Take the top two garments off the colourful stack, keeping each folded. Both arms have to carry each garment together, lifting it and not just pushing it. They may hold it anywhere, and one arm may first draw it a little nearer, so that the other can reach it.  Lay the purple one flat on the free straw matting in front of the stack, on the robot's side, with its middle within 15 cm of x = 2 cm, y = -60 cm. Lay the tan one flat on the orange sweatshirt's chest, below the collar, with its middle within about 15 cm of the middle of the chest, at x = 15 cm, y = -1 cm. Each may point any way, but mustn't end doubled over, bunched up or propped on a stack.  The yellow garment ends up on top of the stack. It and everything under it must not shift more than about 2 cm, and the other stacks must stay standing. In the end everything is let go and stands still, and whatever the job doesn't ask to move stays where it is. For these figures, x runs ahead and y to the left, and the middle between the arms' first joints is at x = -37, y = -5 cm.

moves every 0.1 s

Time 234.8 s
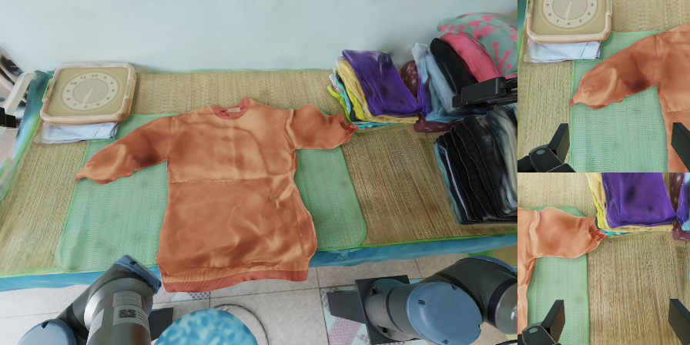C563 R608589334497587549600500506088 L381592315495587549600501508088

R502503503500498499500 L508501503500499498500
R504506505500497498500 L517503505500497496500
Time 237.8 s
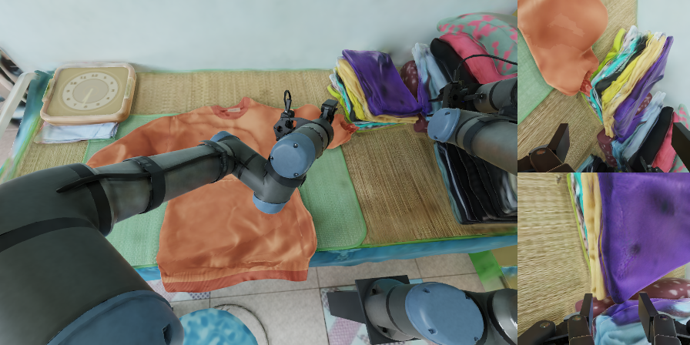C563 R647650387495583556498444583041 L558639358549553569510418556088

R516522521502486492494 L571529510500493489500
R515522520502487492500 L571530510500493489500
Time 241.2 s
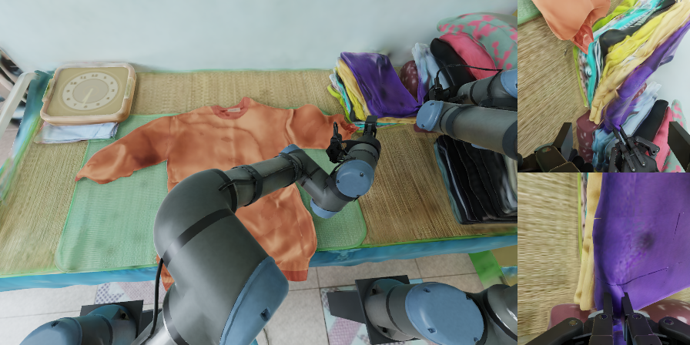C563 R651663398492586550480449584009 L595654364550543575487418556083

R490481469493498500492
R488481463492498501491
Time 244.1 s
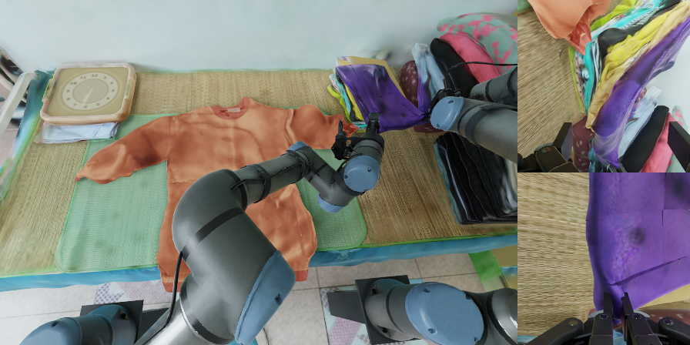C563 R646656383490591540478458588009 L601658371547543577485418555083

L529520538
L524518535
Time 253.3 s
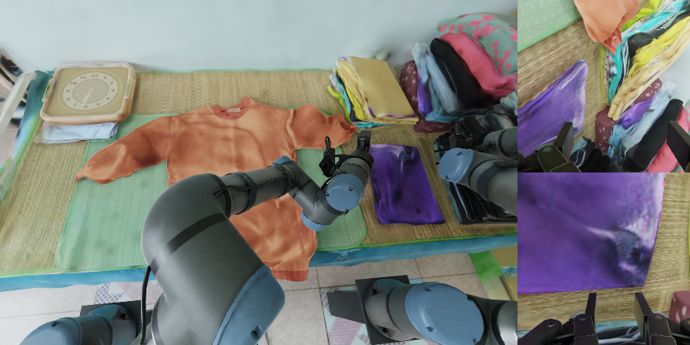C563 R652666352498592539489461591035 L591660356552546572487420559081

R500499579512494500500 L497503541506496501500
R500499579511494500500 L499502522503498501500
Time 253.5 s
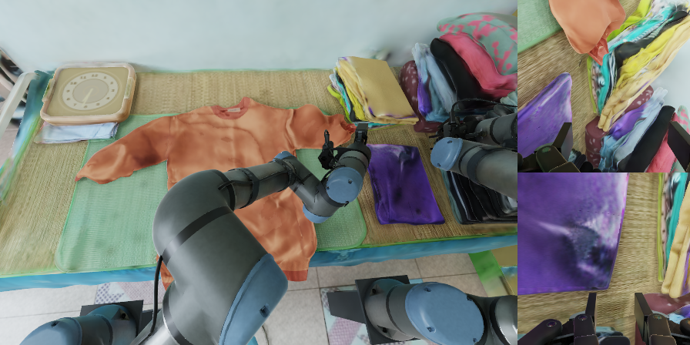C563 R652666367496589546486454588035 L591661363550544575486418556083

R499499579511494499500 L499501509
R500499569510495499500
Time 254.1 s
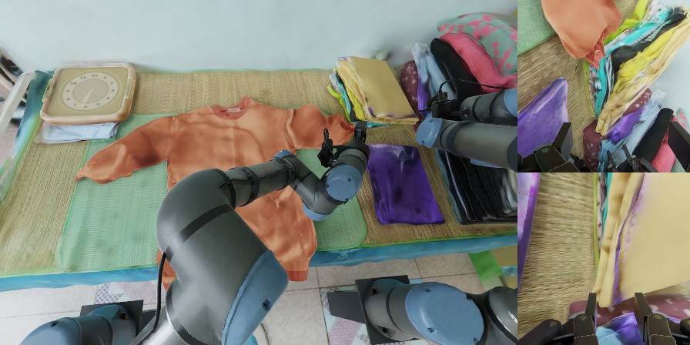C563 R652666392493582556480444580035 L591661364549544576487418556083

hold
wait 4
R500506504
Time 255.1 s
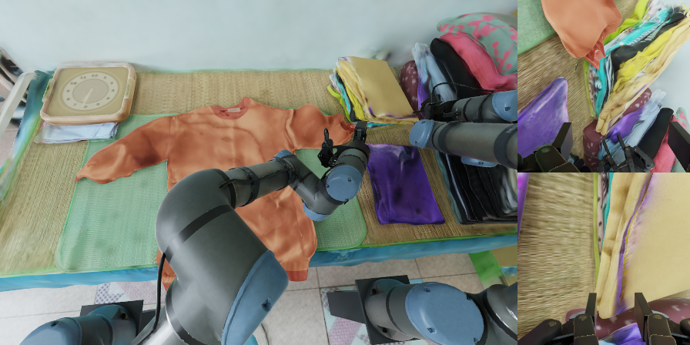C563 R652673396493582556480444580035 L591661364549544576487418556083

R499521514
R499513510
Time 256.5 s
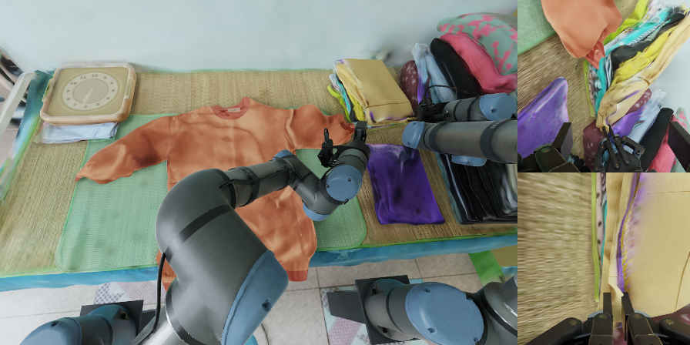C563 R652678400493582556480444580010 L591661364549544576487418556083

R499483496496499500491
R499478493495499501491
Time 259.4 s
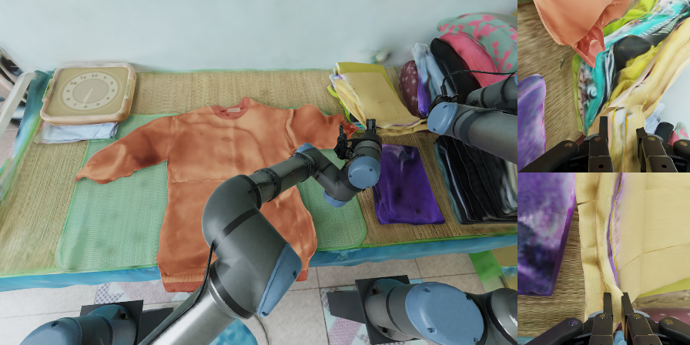C563 R650663385490591541478458588009 L606669381543541580478418553022

L499501501500500500478
L499501501500500500478
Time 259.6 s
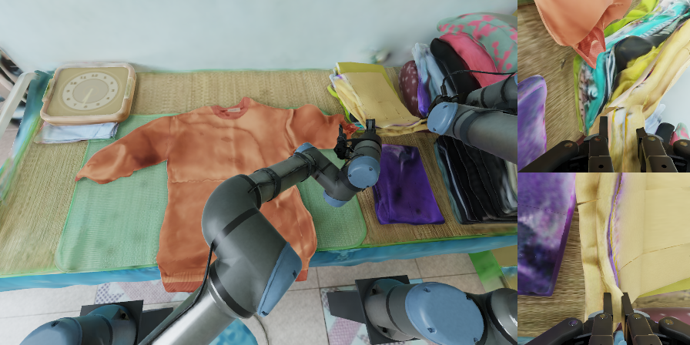C563 R650663385490591541478458588009 L606670381543541580478418553022

hold
hold
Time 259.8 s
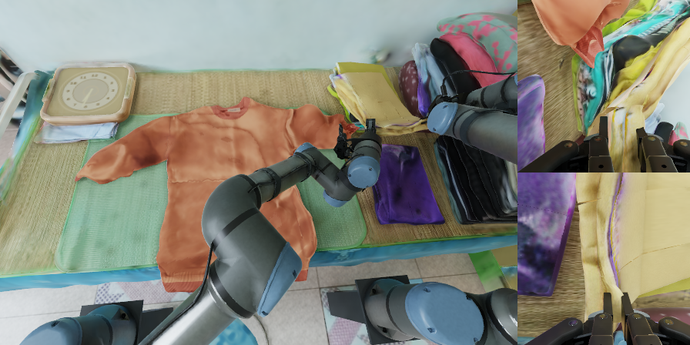C563 R650663385490591541478458588009 L606669381543541580478418553022

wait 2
R500493500 L500493500
R500485500 L500486500
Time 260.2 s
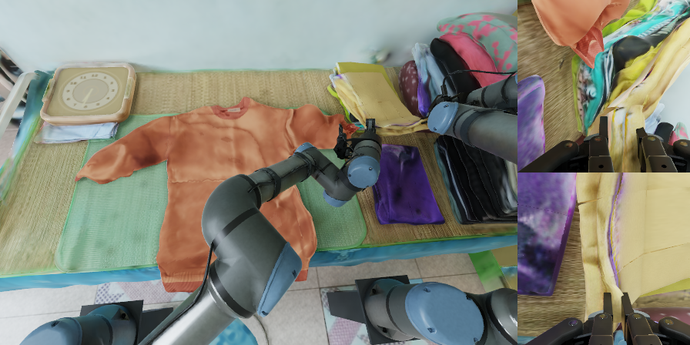C563 R650662384490591540478458588009 L606669381543541580478418553022

R499466500 L499466500
R498454500 L499452500
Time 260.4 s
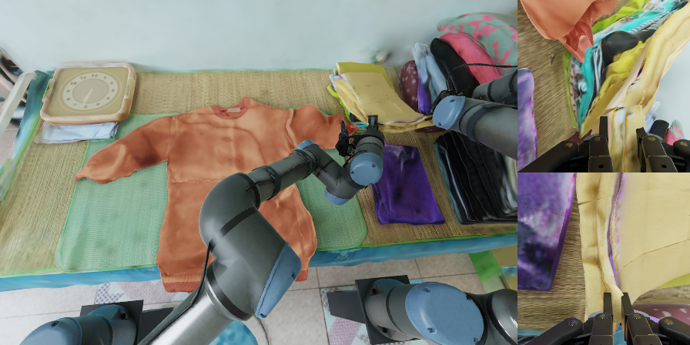C563 R650655384490591540478458588009 L606663381543541580478418553022

R497444500 L498442500
R497443500 L497441499
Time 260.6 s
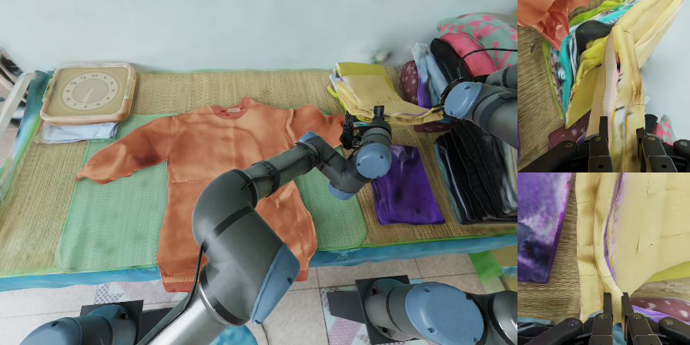C563 R649645384490591540478458588009 L605652381543541580478418553022

R495442500 L494439499
R493441500 L492439499
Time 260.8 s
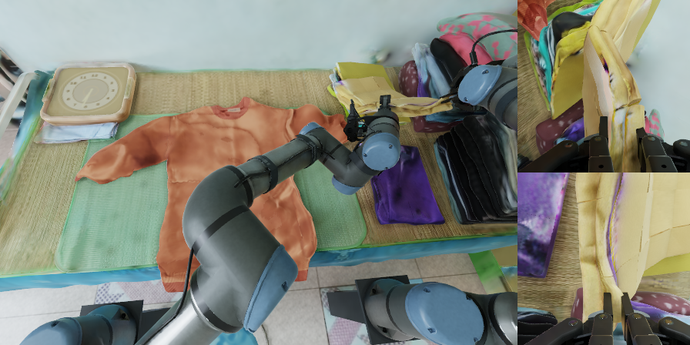C563 R648634384490591540478458588009 L604642381543541580478418553022

R486439499 L486437499
R480437499500501501491 L480435499500501500490
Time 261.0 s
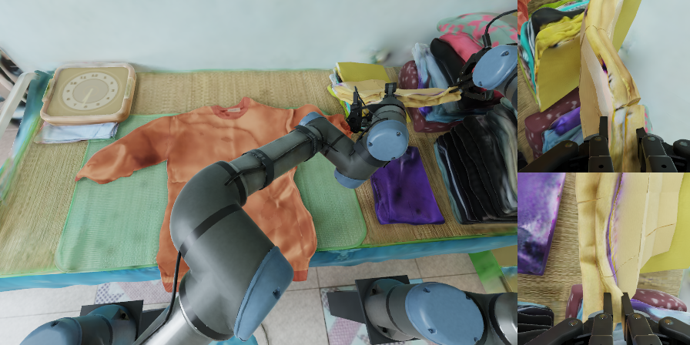C563 R645623384490591540478458588009 L601630381543541580478418553022

R472440498 L472436499499502501490
R468444498500502501491 L468440499
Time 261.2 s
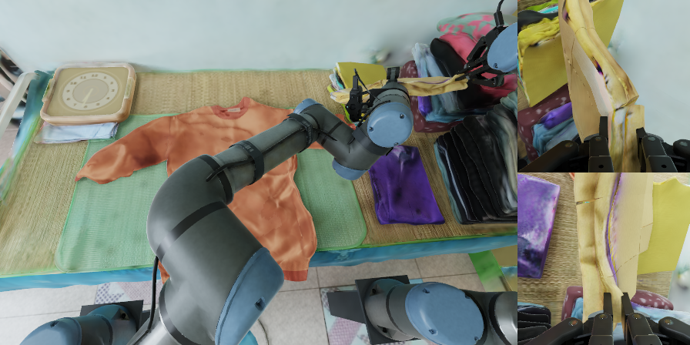C563 R640612384489591540479458588009 L596619381544542580479419554022

R463457498500502501491 L463452499500502501490
R461467498500503501491 L461462500
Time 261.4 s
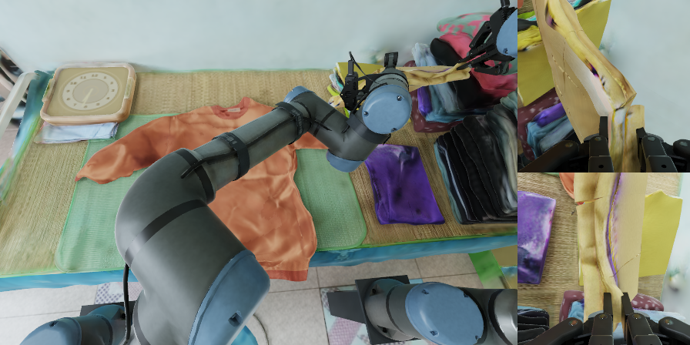C563 R633604383490591540480458589009 L589611381544542579480419554022

R451481501500503501491 L450474504500503501490
R443486504500504501491 L442479508500504501490
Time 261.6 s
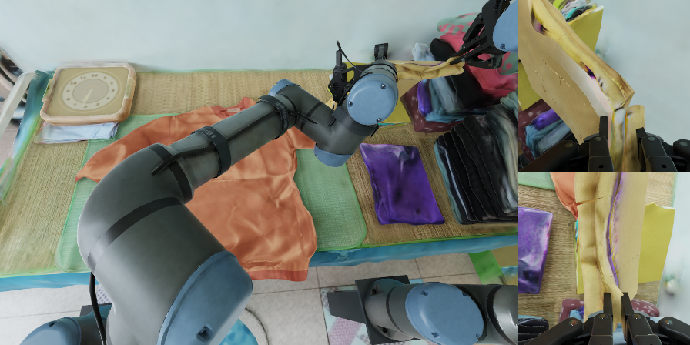C563 R624600383490591541482458589009 L580607382545543578482419555022

R432492508499504502491 L432484513500505502490
R429494510499505502491 L429486516500505501490
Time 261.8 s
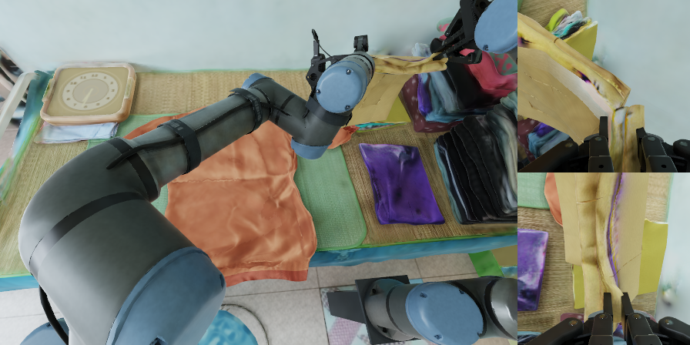C563 R611599385490591540485458590009 L567605384547544577485419556022

R426495510499505502491 L426489516500505501490
R426497508500505502491 L426491514500505501490
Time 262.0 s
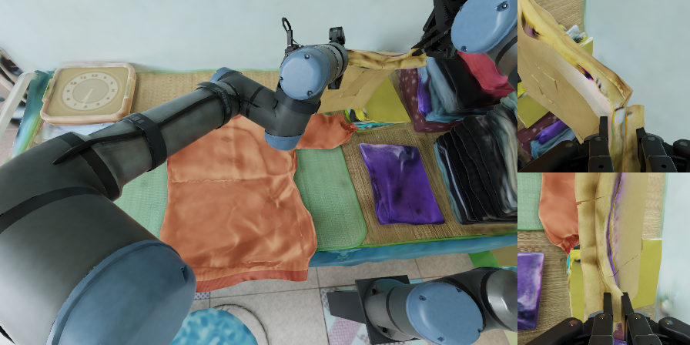C563 R598598386490591540489459590009 L553604387549544575487419557022

R425500503499505501491 L425494509500505501490
R424502500500505501491 L424497506500505501490
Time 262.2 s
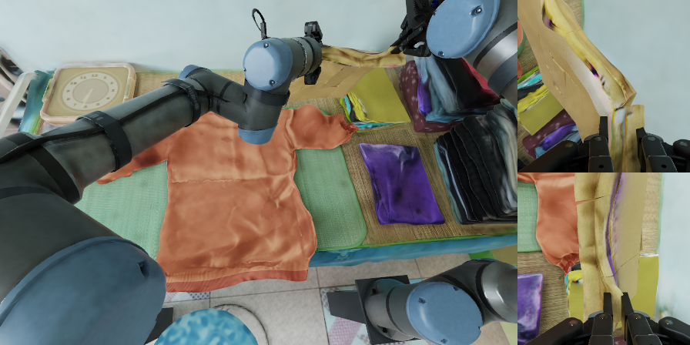C563 R584598386491591541492459591009 L539603389551545573489419557022

R424504497499504500491 L425500503500505500490
R424506496500504501491 L425502503500504500490
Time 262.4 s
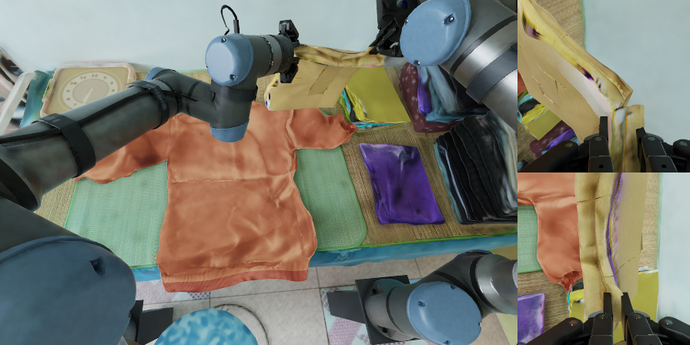C563 R570598386491591541494459591009 L525604390553545571491419558022

R424510496499504500491 L425504502500504500490
R424511496500505501491 L425506501501504501490
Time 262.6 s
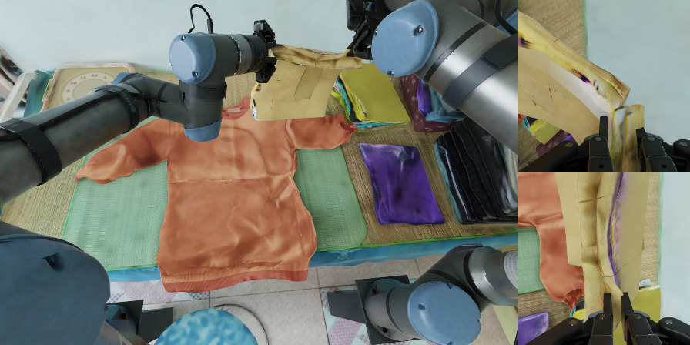C563 R559600385492591541497459591009 L515605390554546570492419558022

R425513496500505500491 L426508501501505501490
R425514496500505501491 L426509501501505501490
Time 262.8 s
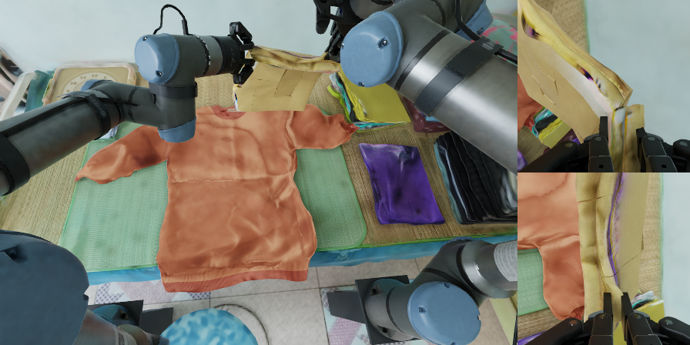C563 R541602384493591541500459591009 L497607390557546569495419558022

R426515497500505501491 L428510503500505501490
R428516497499505501491 L430511503500505501490
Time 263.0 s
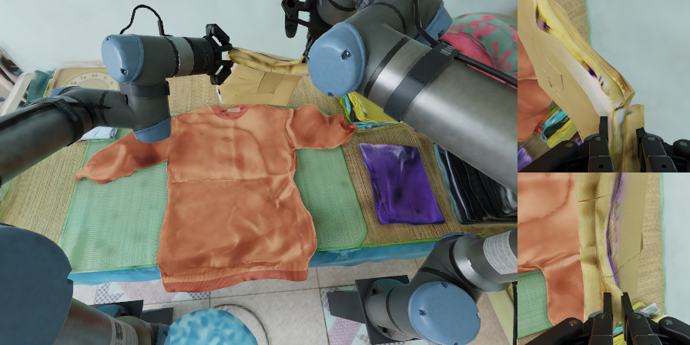C563 R528605383494591541503459591009 L484609391558546567497419558022

R431520498500505501491 L433515505500505501490
R432523499500505501491 L434518506501506501490
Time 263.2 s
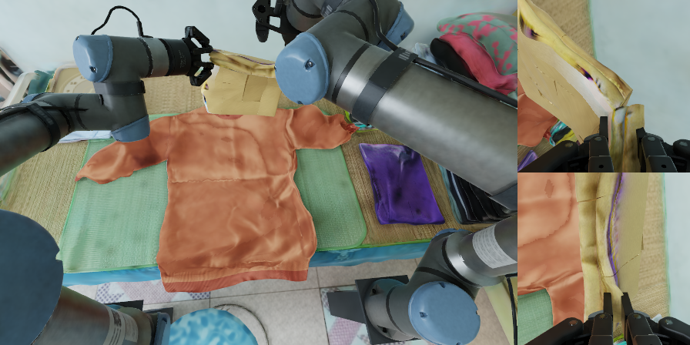C563 R515608382494591541507459591009 L471612392560547565500419558022

R449527496500504501491 L451522501500504501490
R466527493499503500491 L467524495499503500490
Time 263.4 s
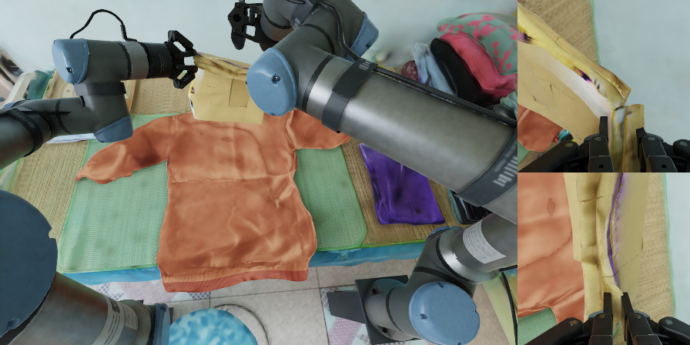C563 R506613381495591541509459591009 L462616392562547563502419558022

R486529471497501498491 L487530471498501498490
R492530452496500497491 L493532451497501497490
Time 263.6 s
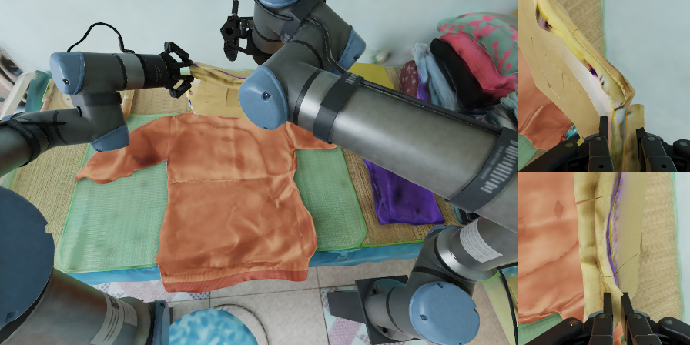C563 R503618376496592540509461592009 L460622386563547562501420560022

R500532439495500496491 L501536438496500497490
R502533442496500497491 L502537440496500497490
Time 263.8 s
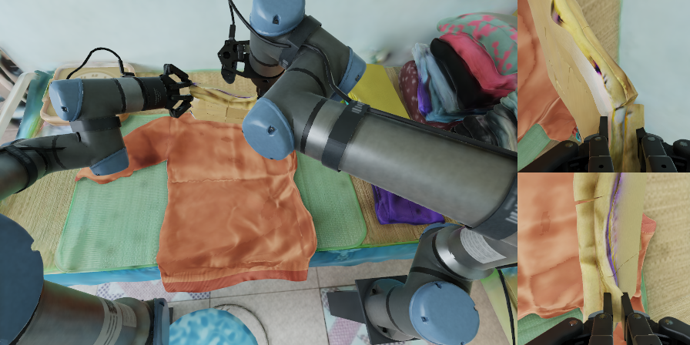C563 R503624365498593537508463593009 L460629375564548560500422562022

R504538446495500496491 L505543445496500496490
R504540449494500496491 L505545448495500496490
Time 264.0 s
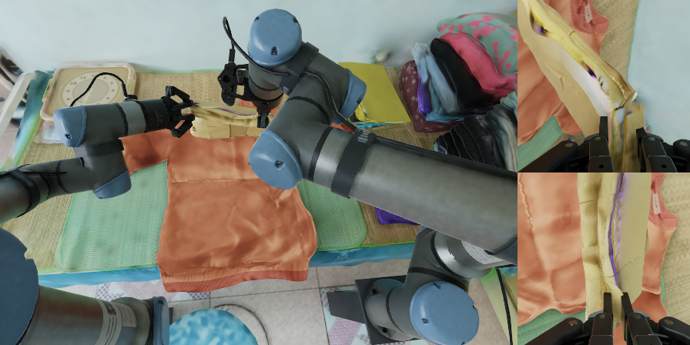C563 R504629357500594535507465593009 L461635367564548560498423564022

R504544454493500496491 L505549452494500496490
R503544456493500497491 L505550454494500497490
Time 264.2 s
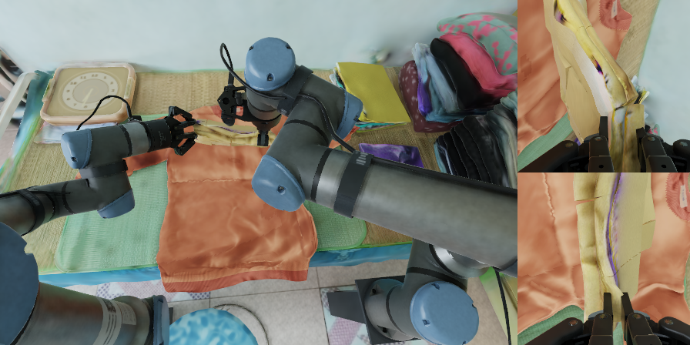C563 R505639346503595530506470595009 L462647356566549557496426568022

R503546461494500498491 L504551459494500497490
R503546464494500498491 L504550463494500498490
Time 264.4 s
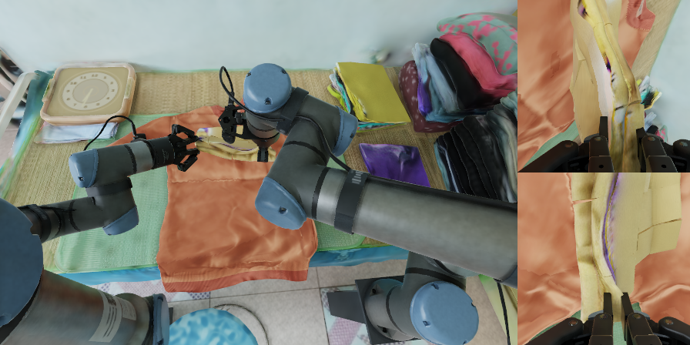C563 R506647339504596526506473596009 L463656348567550556494429570022

R502548468494500499491 L503550467494500499490
R502548470493500499491 L502550469494500500490
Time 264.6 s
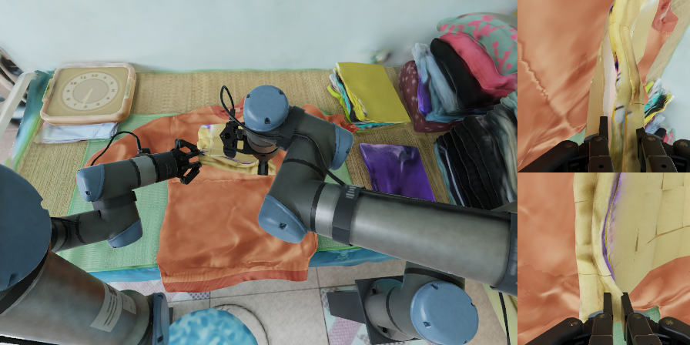C563 R506656334505597523505477597009 L463666342567551554494432573022

R502545475493500500491 L502546474494500500490
R502541479493500500491 L502541478494500500490
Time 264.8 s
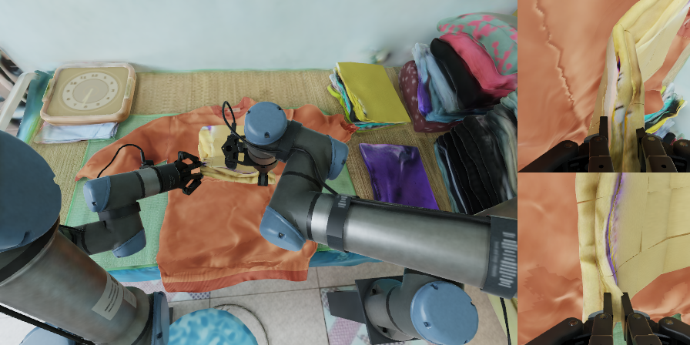C563 R506664329505598518505481598009 L464674338567553551494435576022

R501534485494500500491 L501534484494500500490
R500529488495500499491 L501529486495500500490
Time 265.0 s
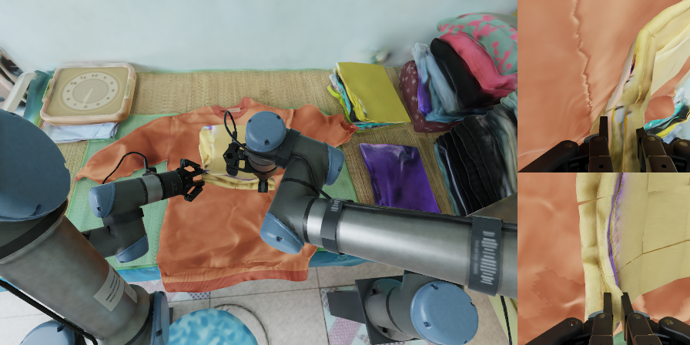C563 R507670327505599515505485599009 L464680335567555549493438578022

R500519493496500499491 L501519492496500500490
R501513496 L501512495
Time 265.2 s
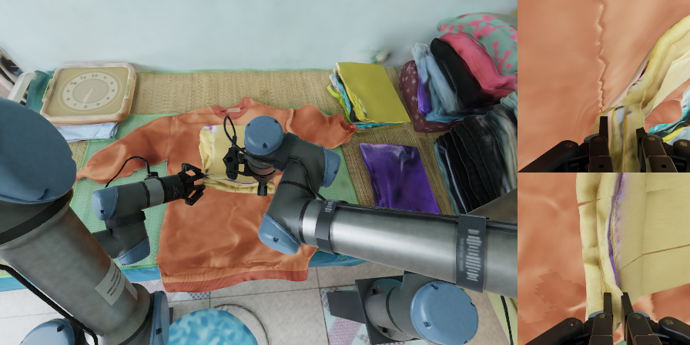C563 R507673326506599513505487599009 L464683333567556548493440579022

R500506498 L500504499
R500504499 L501502499
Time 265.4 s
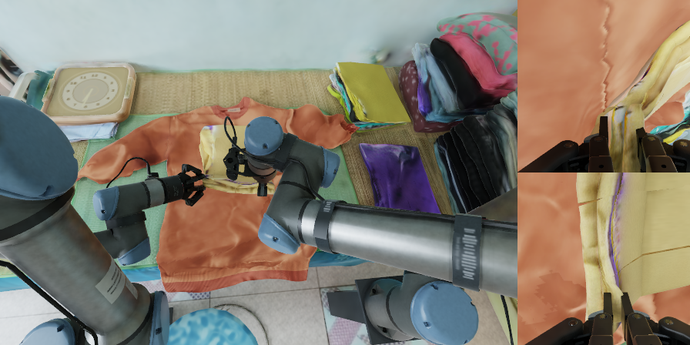C563 R507674325506599512505487599009 L464685333567557548493440580022

R500502499
R501502499
